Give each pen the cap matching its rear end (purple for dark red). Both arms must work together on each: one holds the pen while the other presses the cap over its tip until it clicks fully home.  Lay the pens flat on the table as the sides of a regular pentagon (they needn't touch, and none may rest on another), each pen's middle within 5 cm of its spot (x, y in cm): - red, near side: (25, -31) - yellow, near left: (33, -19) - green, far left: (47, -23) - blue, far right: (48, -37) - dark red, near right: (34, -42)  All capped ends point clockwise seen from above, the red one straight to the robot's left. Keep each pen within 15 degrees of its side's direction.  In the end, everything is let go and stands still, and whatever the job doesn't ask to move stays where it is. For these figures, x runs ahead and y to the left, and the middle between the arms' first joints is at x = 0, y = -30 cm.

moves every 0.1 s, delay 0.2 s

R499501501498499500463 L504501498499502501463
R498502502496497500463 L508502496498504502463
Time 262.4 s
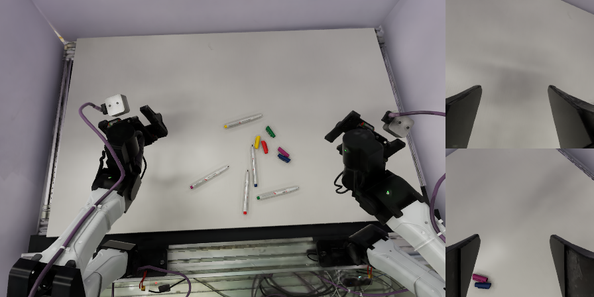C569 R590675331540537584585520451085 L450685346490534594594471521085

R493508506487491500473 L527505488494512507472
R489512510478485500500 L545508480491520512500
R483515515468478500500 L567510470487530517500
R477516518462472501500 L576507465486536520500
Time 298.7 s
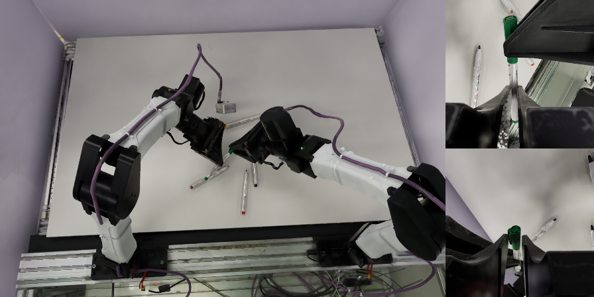C569 R516700334449571548553570452045 L502699318566570474554431452009

R484498478497492503500 L512499510501499496492
R484496474497490503500 L513499512502499495492
R489488467496489503500 L514498512502499495492
R494480461496489503500 L514499513502499495492
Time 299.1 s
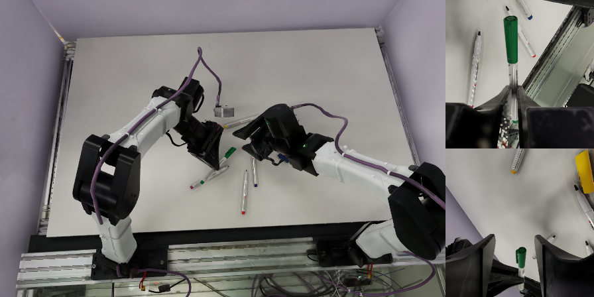C569 R518700337453571553551570450047 L501699316564572473556432454009

R500477460495488502500 L513500516503499496492
R503481460494487500500 L511502517504500498492
R511501474487483492500 L504506533509501504492
R517517486481479484500 L499509550515503511492
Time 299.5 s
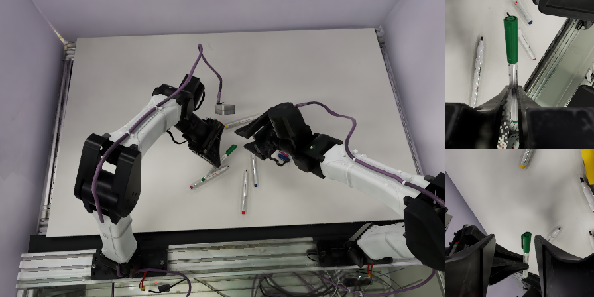C569 R521692336452568555549573452047 L502699320565572474556432452009

R522526501475473477500 L492514572522505519492
R526536504470469472500 L484519582526506525492
R529544499465465469500 L477523586528506530492
R532545493463464468500 L472525586528506532492
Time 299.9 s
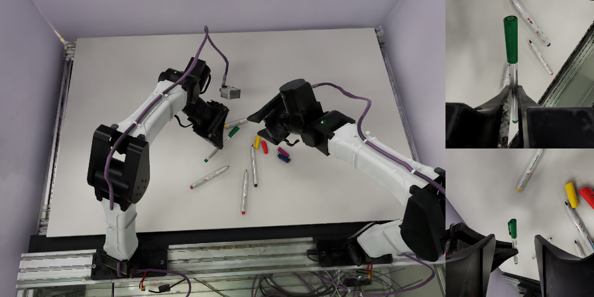C569 R531692350465581547563558448047 L503700339556582488560449438009

R531539487463465470500 L471527579526505531492
R530533484463468472500 L472527571524505529492
R521525473468473479500 L476529547516504523492
R512517465472478485500 L482528530511503517492
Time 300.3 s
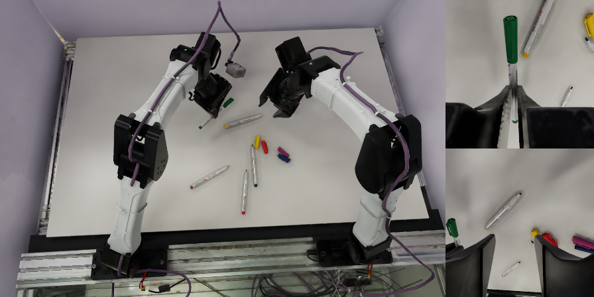C569 R543702365487597523585522453047 L497707365533594510566485426009

R502510455476483492500 L488527514506502511492
R492503456481486497500 L494525509504501507492
R487502462485489501500 L498523507504500504492
R484503466487490502500 L500520507503500502492
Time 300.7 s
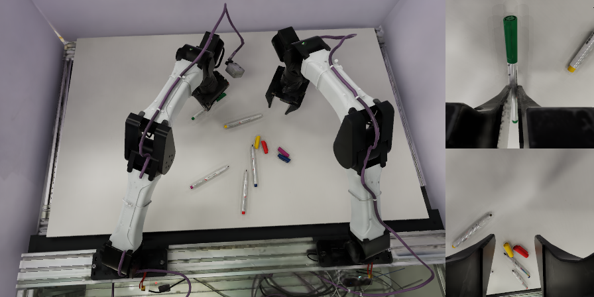C569 R550705366501599510592503460047 L492714370520597514565498424009

R482504468488491503500 L500516506503500501492
R481504469488492503500 L501509507503500501492
R482503472489493504500 L502508506503500501519
R483503476490494504500 L502506505503500501519
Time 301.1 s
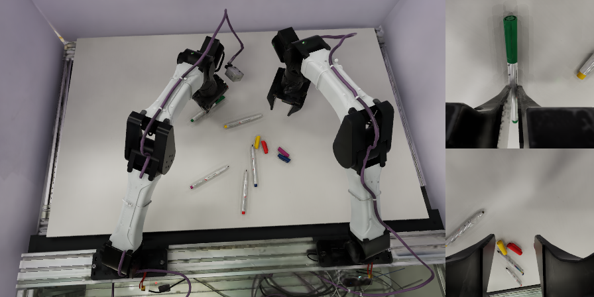C569 R551705364503600507593500463047 L492717371519597515565499424009

R486504483493496504500 L502506505503500501517
R493504490495499503500 L501506505
R498504496497501502500 L500505503
R501504499 L500503502
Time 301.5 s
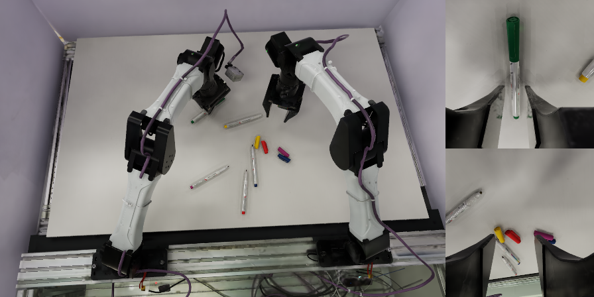C569 R546705358500600500595500468047 L492718372519597516565500424027

R502503500 L500502501
R503502501
R502501501
R501500502
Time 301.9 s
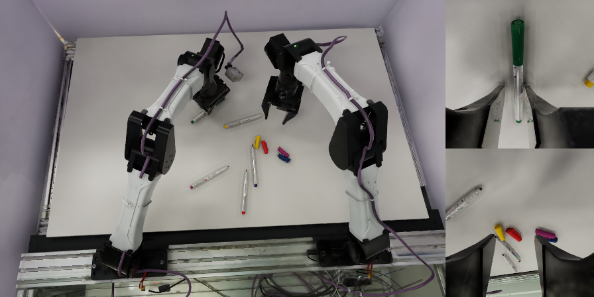C569 R546706357499600498595500468047 L492719372518597517566501425027

R501499502
R500499502
R500499502
R500499502
R500499502
R500499502
R500499502
R500499502
R497499500501499500500 L501496499
R494499499 L501493499
R483500492501495500500 L501480499503500498500
R472501486501492500500 L501466500505500497500
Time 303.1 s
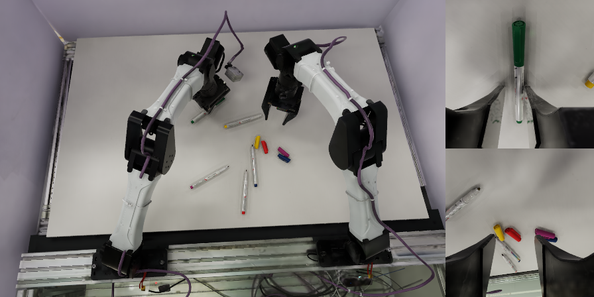C569 R546707357499600498595500468047 L492719372518597518566502425027

R466503482501490500500 L498458503507499496500
R463503483502489500500 L495448507508498496500
R474505490502492500500 L480451513505495497521
R486508496502496501500 L466460517502492499521
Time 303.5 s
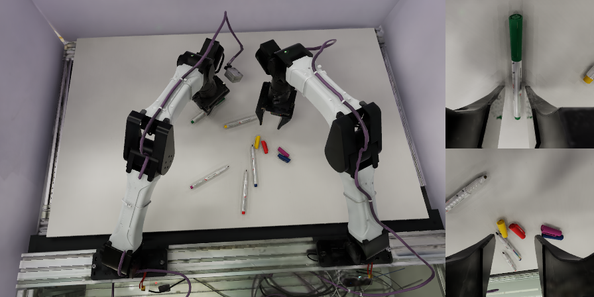C569 R539708352500600496597499476047 L491716371518597518566502425027

R495511500 L458469520499490500516
R499513501 L453483518496489501500
R498507503 L465501507493492502500
R497503504 L479511494491496503500
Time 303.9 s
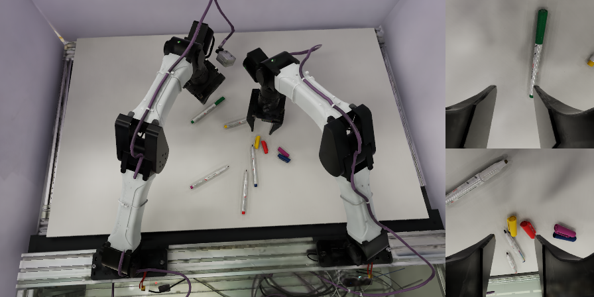C569 R536711350500600496598499479047 L485704377519595525570505429048

R497501503 L491508489492499502500
R498500502 L498500493496500501500
L500496498
L500497498
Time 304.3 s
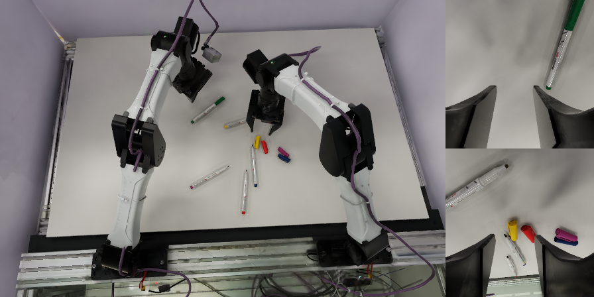C569 R536712350500600497598500479047 L477707378516597519574502433048

hold
hold
hold
hold
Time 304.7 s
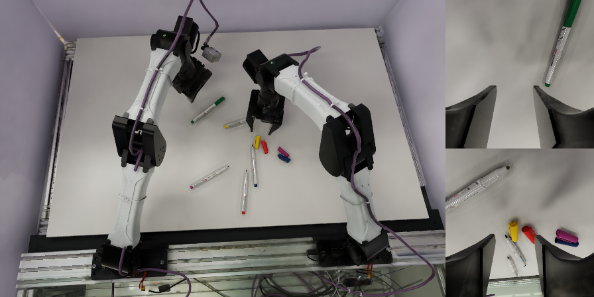C569 R535713351499600498598500479047 L477706377515597519574501433048

L501502501
hold
hold
hold
